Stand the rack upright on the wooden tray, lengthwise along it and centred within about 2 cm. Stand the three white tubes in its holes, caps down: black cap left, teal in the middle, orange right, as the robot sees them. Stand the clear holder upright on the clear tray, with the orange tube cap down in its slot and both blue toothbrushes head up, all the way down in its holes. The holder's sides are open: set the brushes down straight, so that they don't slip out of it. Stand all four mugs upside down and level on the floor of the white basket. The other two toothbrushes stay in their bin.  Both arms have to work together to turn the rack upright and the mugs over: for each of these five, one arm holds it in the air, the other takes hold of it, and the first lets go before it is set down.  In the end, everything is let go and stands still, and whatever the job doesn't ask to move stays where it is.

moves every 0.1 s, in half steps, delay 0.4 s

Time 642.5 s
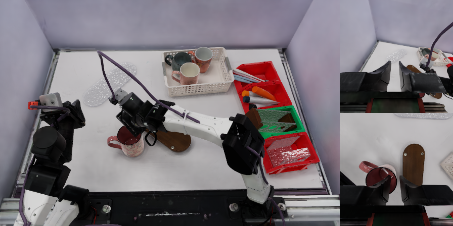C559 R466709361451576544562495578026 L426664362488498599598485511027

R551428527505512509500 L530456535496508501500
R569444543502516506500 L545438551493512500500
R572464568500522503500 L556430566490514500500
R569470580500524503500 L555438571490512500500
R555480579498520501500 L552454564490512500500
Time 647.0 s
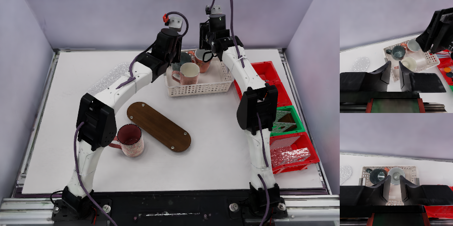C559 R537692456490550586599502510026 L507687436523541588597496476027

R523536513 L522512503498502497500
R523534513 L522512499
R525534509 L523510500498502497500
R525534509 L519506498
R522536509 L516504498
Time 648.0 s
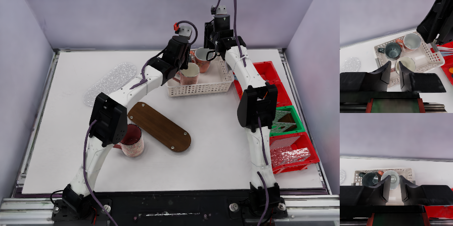C559 R541695459492550586600502508026 L513698436524546585597497474027

R518536504493500498500 L510494497
R517536502493500498500 L510490497
R511528501 L510490497
R503516498 L508496497
R498508497 L503502498
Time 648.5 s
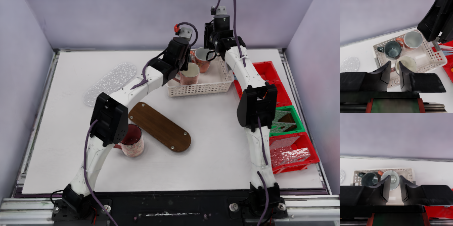C559 R542697459492551586600502508026 L513700436524548585597498474027

R498506497 L502504499
L498506501
L498504501
R500496500
R500496500
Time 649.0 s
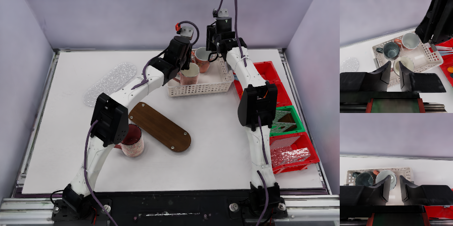C559 R544700460493553585600501507026 L515699436525547585596497473027

R500496500 L498494501
R500494500 L498494501
R500494500 L498494501
R500494500 L498496501
R501494502 L498496501
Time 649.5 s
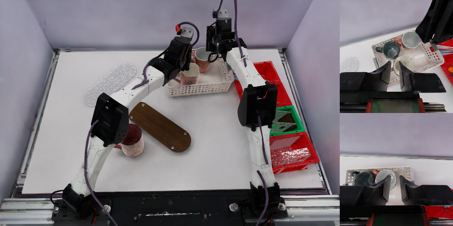C559 R544701460493553584600501507026 L515700436525548584596497473027

R501494502 L498496501
R500494500 L498496501
R498494501 L498496501
R500494500 L498496501
R500494500 L500496500
R500494500 L500496500
R500494500
R500494500
R498498501 L501500502
R497502500 L501502502
R497514500497500500500 L502514503498500501500
R496528498 L502526506
R496542498492500499500 L503540508495500504500
R493554498490500497500 L503552508495500504500
R493554498489500499500 L505558506494500505500
R493552498489500499500 L504548505495500504500
R492550496489500499500 L502540503495500504500
R492542496492498499500 L502534503
R492538496492498499500 L502536503
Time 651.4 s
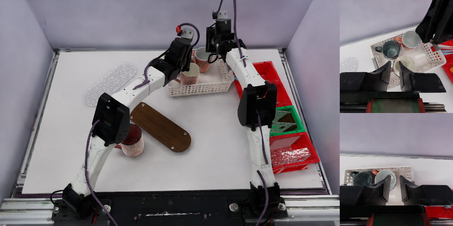C559 R544703460493554584600501507026 L515704436525549584596497473027

R492538496492498499500 L502538503495500504500
R492540496492500499500 L501538502
R492542496492500499500 L501540502495500504500
R492540496492500499500 L500536500495500504500
R489534496492498499500 L500528500
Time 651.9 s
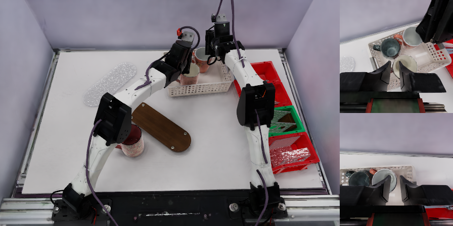C559 R544707460493556583600501507026 L515706437524550583596498473027

R489532496493498500500 L500526500
R489528496494498499500 L500526500
R492522496 L500526500
R492522496 L500526500
R492522496 L500526500
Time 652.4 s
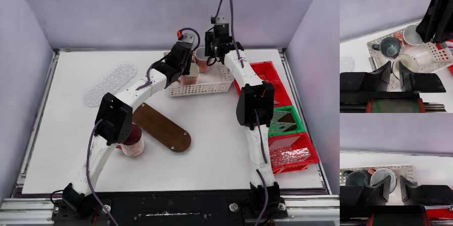C559 R544710460494557582600501507026 L515709437524551583596498473027

R492520496 L500518500
R492520496 L500508500
R492516496
R492508496
R495502496
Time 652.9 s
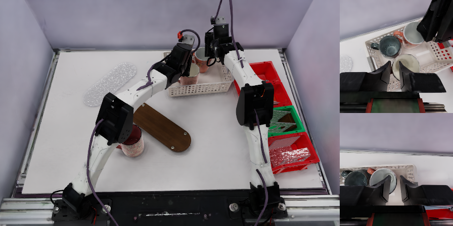C559 R544711460494558581600501507026 L515712436523553582596499473027

hold
hold
hold
hold
R502500499498502501474 L500500500500500500473
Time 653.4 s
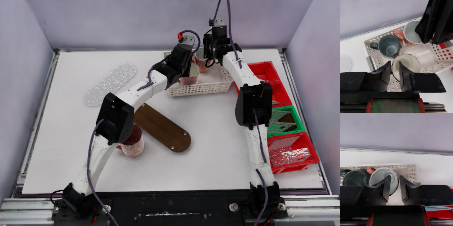C559 R543713459493559581600501508026 L515712437523553582596499473027

R502500499498502501474 L500500500500500500473
R502500499498500501484 L500500500500500500483
R502500499499500498493 L499500498499500498490
R502500499499500498492 L499500498499500498490
R502500499499500498492 L499500498499500498490
R502492499500500500492 L500492497
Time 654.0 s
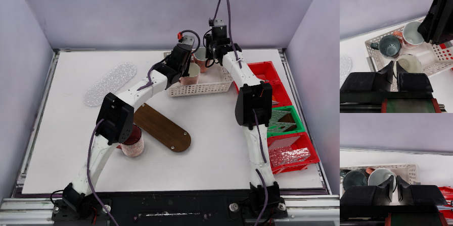C559 R543713459493559581600500508009 L515712437523552582596499473011

R502482499 L500482497502500499490
R502458496506500501492 L499458496505500496490
R504432495510500503492 L496432495508500494490
R504402492515500503492 L493402490511500491490
R505372486521500504492 L489370486514500489490
R506342478525500506492 L485340481519500485490
R505344486528500506493 L487342487521500484490
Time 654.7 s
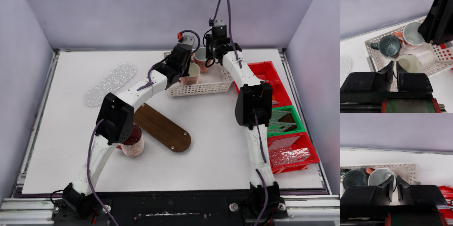C559 R543713459493559580600500508009 L515712437523552582596499473011

R503354498530500507493 L495344496524498482490
R502342499533500507493 L496328498530498480490
R501368502530500507493 L497348500527498482490
R502348493533500507493 L483332488527498482490
R502354496533500507493 L487338493527498482490
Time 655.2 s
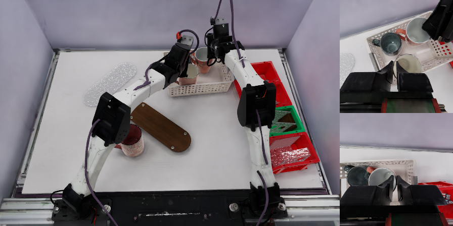C559 R544705455494560580600500508008 L513707433524554581596499472011

R500360500533500507493 L488348494525498483490
R500340497536500508493 L483330488527500482490
R500356500533500507493 L484350489525500483490
R490346477533496507493 L460336468523500485490
R490358480532496506493 L466346476523498485490
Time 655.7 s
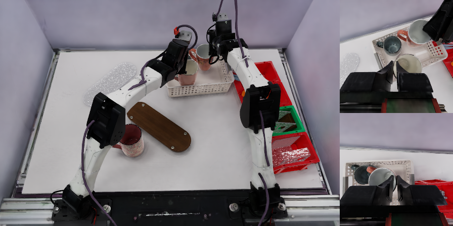C559 R545699452493558581600501508008 L512699431525551582596498472010

R489370486530496507493 L472358484522498486490
R477352477533492507493 L460344475523500485491
R467362460530486507493 L446354463521500489491
R469370463530488507493 L449366466520500490491
R473372478532490508493 L462364484523498487491
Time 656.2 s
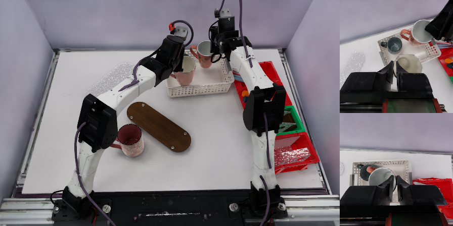C559 R545693449493556582600501508008 L508691427525550583596497472010

R468372474533488507493 L459360486525498486491
R464382460530484507493 L448372475521500489491
R467388460529486505493 L448382472520500490491
R457378450530482507493 L435372464521500491491
R453372445532480508493 L432366461523500490491
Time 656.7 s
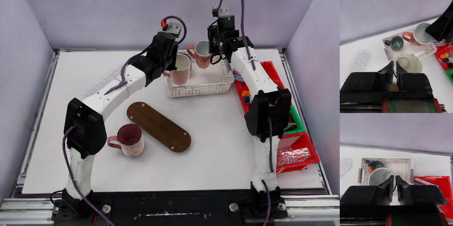C559 R541686443488555583599501513008 L502682421526549583596496472010

R454382430529476508493 L425372452521502491491
R461388446530480510493 L435384462521502491491
R462394444530480510493 L435392459521502494491
R462402441529480508493 L436400456521502494491
R460412428528476506493 L430410445518504497491
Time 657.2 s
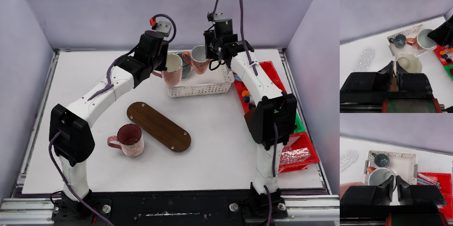C559 R535684430481557580597501522008 L492676414527550583596496471010

R462408444529480508493 L441412457516504495491
R465412444530478510493 L441410452519504495491
R469418446530480512493 L443416448521504494491
R470434435529478511493 L436430436518504497491
R471432452529482511493 L447428450519504495491
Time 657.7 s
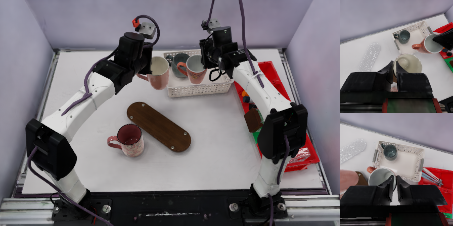C559 R529681416472558576594500534008 L479671405527550582596497471010

R468446462530482512493 L447436455519504495491
R469464473530482512493 L447454455519504495491
R475480477530484512493 L450470455518506497491
R475494484527486512493 L458474469519504495491
R475496497531490514493 L473468488522506496491
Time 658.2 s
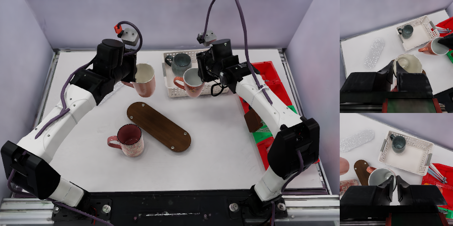C559 R527682403466559573591500542008 L470667395527550582595498470010

R475500504532490516493 L480470497524506495491
R476478511533492517493 L488462507525506493491
R477474515532492516493 L494452512525504493491
R475466520533494517493 L499440516527504492491
R475474520532494516493 L502434519528504491491
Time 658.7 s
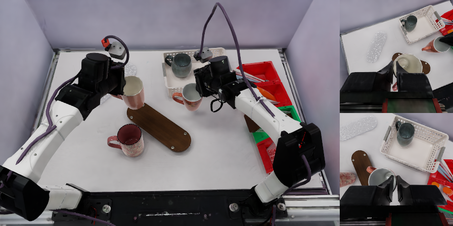C559 R526697395462561569588500548008 L460675386528553580595499468010

R477476515528494514493 L501438517527502492491
R477470520525494513493 L499438516525502493491
R475464527525494513493 L499434516525502493491
R476466528524494512493 L499432516525502493491
R478474527520496510493 L499432516525500493491
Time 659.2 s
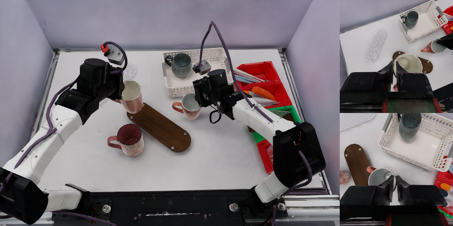C559 R526706393461561569587500549008 L459678385529553580594498467010

R478480524517496509493 L499432516525500493491
R479480521516496508493 L500436513524500495491
R480478523517496509493 L500448513519500495491
R480476523516496508493 L500464510512500496491
R481474525517496509493 L502480509506500498491
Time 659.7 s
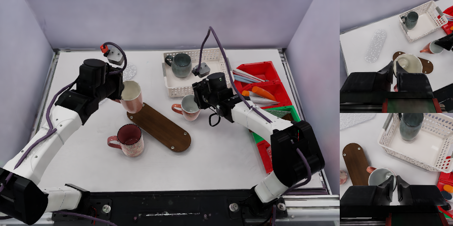C559 R525710393460560570587500550008 L459677386530551581594499466010

R480470523517496509493 L502490506
R480464523520496510493 L502492503
R480460523520496510493 L502498503
R481460522520496510493 L501504502
R481460522520496510493 L503508500
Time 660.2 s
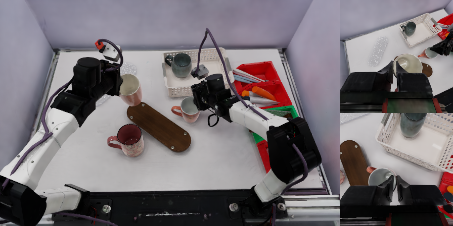C559 R525713393461562568587500550008 L459670387530543585594499467010

R481460522520496510493 L503508500
R483462521517496509493 L501508502
R485466517515498509493 L501508502
R488472514513498507493 L501508502
R493476510509500505493 L502506499
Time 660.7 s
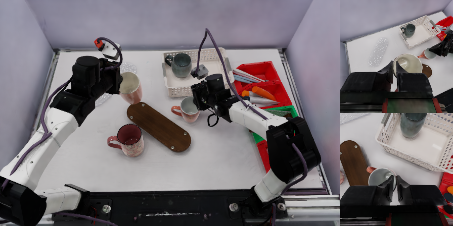C559 R524712394460560569586500550008 L459669388531542585594499466010

R495482506508500504493
R500486503
R501490502
R502492499
R502494499
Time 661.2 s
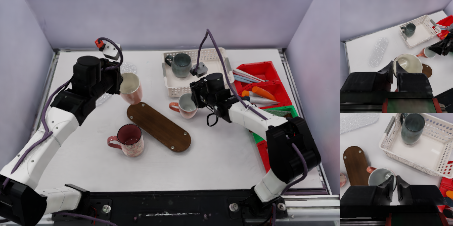C559 R522709396457555572586500552008 L459670388531543585594499466010

R502496499
hold
R502504499
R502504499
R502504499
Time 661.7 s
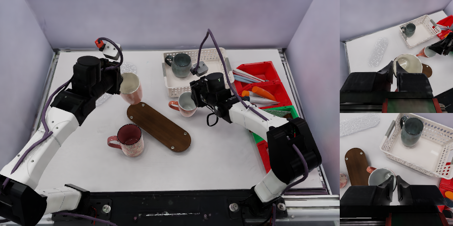C559 R522708396457553573586500552008 L459670388531543585594499466010

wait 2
R502506503497502500493
R504510505
R503518508493504500493
R504524512491504502493
R505530514491504502493
R504534515488504501493
R504536515488504501493
R502532516490504503493
R503524518492504503493
R502520519492504503493
R501514517495504504493
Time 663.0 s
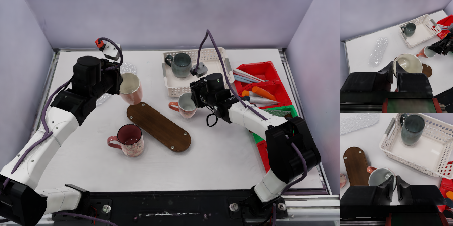C559 R522711396457555571586500552008 L459670388531543585594499466010

R502514516494504502493
R502514516494504502493
R504514515494504502493
R504514515494504502493
R504514515494504502493
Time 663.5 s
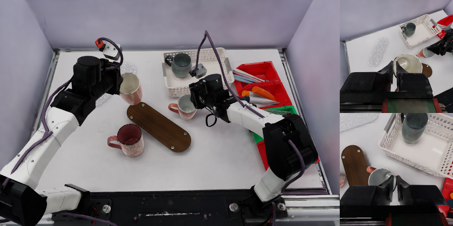C559 R522712396457556571586501551008 L459670388531543585594499466010

R503514513496504501493
R505514506
R504512499
R505512496
R505512496
R505512496
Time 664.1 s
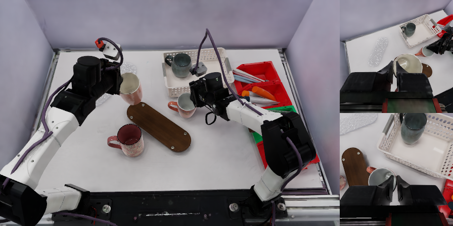C559 R521713399457556571587503550008 L459670388531543585594499466010

R505512496
R504512495
R504510495
R504510495
R504510495
R504510495
R504510495
R504510495
R504510495
R504510495
R504510495
R504510495
R504510495
R504510495496500498519
R504510495496500498519
R501508494496500498517
R500494497
R500490497
R500488500
R498488501
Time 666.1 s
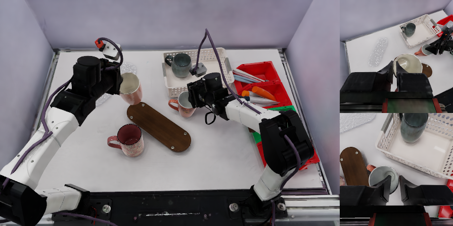C559 R522715398458558570587504550026 L459670388531543585594499466010

R498486501
R500486503
R500480503505500504500
R500474503507500502500
R498456501511500504500
R498442501515500506500
R498424514518500507500
R495412526519502505500
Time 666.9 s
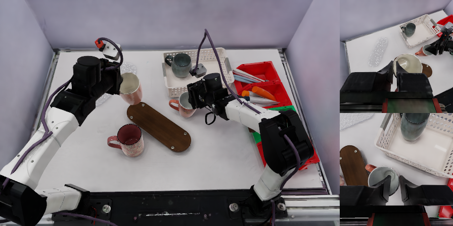C559 R522715398458559569587504550026 L459670388531543585594499466010

R490402556520502503500
R483386586521504501500
R482396605520506497500
R488434605512508493500
R495474595505510486500
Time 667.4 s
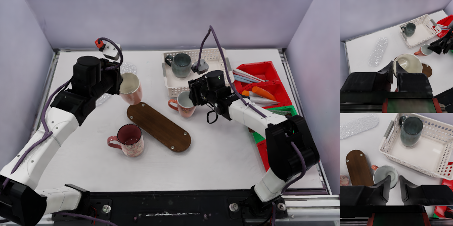C559 R521706399456553572586502550026 L459670388531543585594499466010

R499496564499508488500
R500498568501508489500
R501496577507508490500
R497494598510510490500
R499498581508508491500
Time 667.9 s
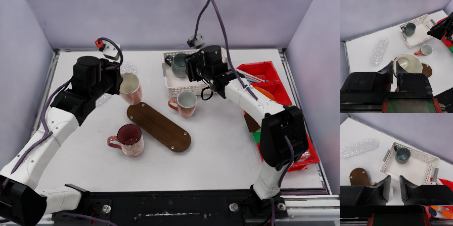C559 R518690416459546579588497548026 L459670388531543585594499466010

R501506580507510490500
R502510582509510488500
R500508598511510489500
R504512580508510491500
R509524577507510490500
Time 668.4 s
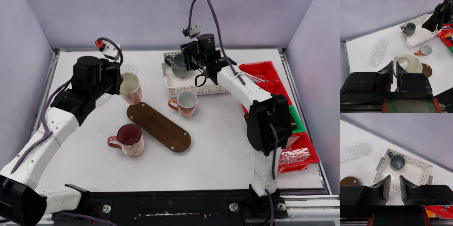C559 R517691429464547581589491545026 L459670388531543585594499466010

R512528571507510490500
R507524575510508490500
R507524565508508491500
R509528551504508492500
R508522540505506494500
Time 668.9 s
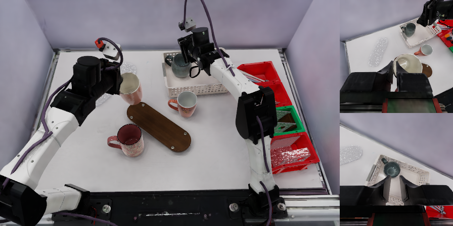C559 R517695444471547584590483541026 L459670388531543585594499466010

R507516535504506495500
R508516530505506496500
R505514529505506496500
R507514525505504496500
R503512523503504498500
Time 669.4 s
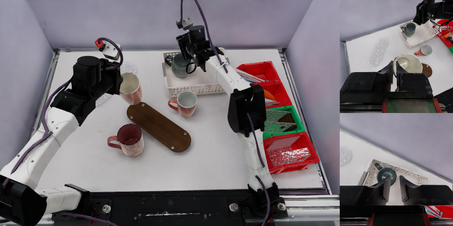C559 R517701452475547585590479538026 L459670388531543585594499466010

R503514520
R503512518
R504510515
R504506515
R504506515
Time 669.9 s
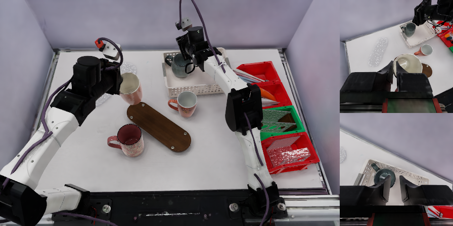C559 R518704455477548585590477538026 L459670388531543585594499466010

R503504513
R503504513
R503504513
R500498513
R499490511
R496484508
R496480505
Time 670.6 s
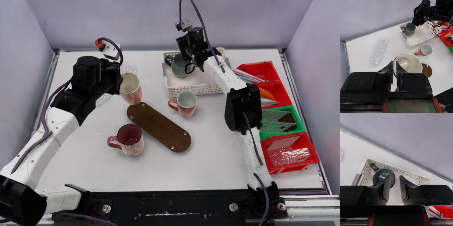C559 R518707455478549584590476537026 L459670388531543585594499466010

R497486502
R497492500
R499496498
R499496498
hold
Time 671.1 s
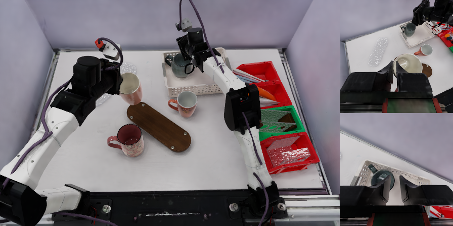C559 R518706457479547586590476536026 L459670388531543585594499466010

hold
hold
hold
hold
hold
hold
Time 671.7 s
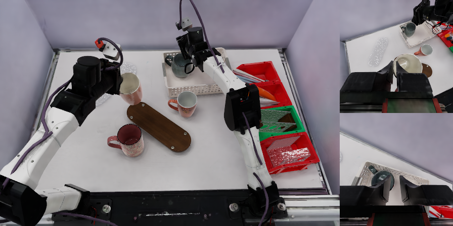C559 R518705457479546586590476536026 L459670388531543585594499466010

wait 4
R502506499
R500510500
R501520502496500498500
R500532503
R498546504493500498500
R498560504492500496500
R498566504491500495500
R500554503492500496500
R501542502493500498500
R501532502
R501532502
R500538503495500496500
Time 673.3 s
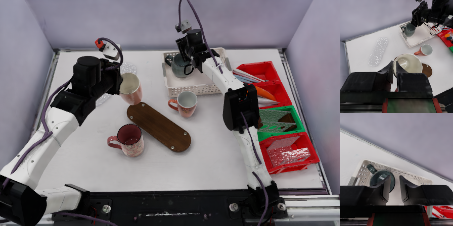C559 R518710458479549585590476536026 L459670388531543585594499466010

R498540501495500496500
R501542502495500496500
R502542499493500498500
R504534499495500496500
R502534499
R502532499
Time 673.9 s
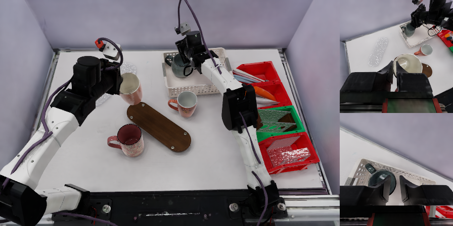C559 R518714458479550584590476537026 L459670388531543585594499466010

R502530499
R502528499
R502528499
R502526499
R502518499
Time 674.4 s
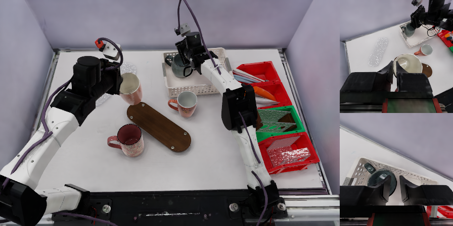C559 R518715458480551584590476537026 L459670388531543585594499466010

R502506499
hold
hold
hold
hold
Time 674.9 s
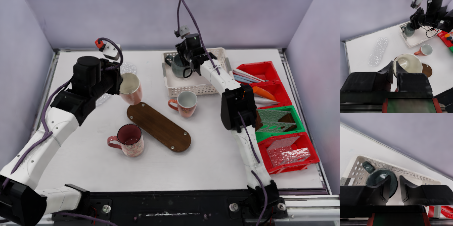C559 R518718458480552583590476537026 L459670388531543585594499466010

hold
R502504499
R500504497
hold
R502504499
R502504499
hold
R499504498
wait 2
R502504499
R502504499
R502504499498500501474
R499504498498500501474
R499500498498500501484
R499502498498500501489
R499502498498500501489
R499502498498500501489
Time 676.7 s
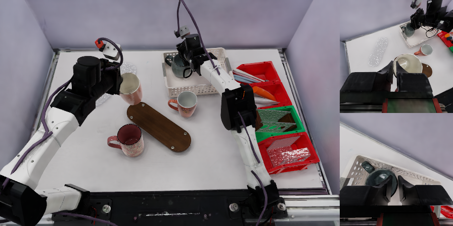C559 R518718458480552583590475537012 L459670388531543585594499466010

R499492498501500502490
R499480498
R498454494505500504490
R500426490508500504490
R504398482512500506490
R508368474515500506490
R511344469518500507490
R508350481520500507491
R502352499527500509491
R495354514533500513491
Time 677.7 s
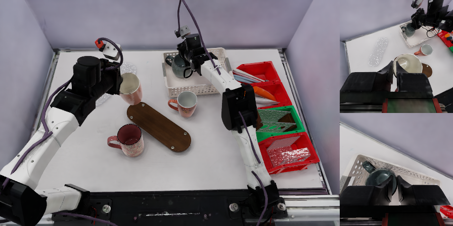C559 R519717456480553582590476537011 L459670388531543585594499466010

R498334507535500513491
R498336507535500513491
R496334511537500515491
R493334518537500515491
R493348520535500513491
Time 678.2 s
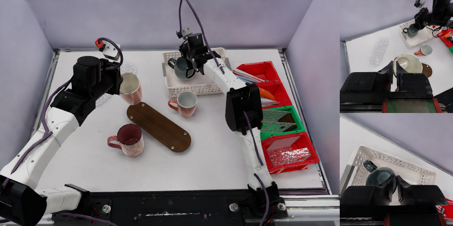C559 R521715450482558579589476538010 L459670388531543585594499466010

R501328504537498515491
R501330504535498513491
R498336504534498514491
R491356512533498513491
R498356497528496514491
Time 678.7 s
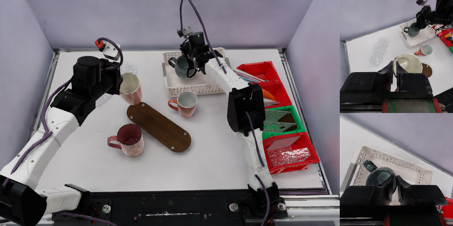C559 R522711449481557580589475538010 L459670388531543585594499466010

R510338474527492512491
R510340474527492512491
R508348481527494512491
R512332476528490514491
R511340451521486511491
